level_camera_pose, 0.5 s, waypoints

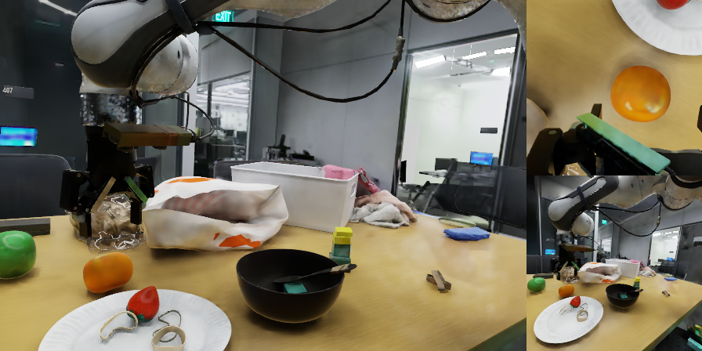R -238 176 535, 1 100 1, -51 1 -86, 84. Camera 279, 1 13 99, 100 -6 0
R441544384501600501449501414084

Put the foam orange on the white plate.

R438546384500600500447500415085
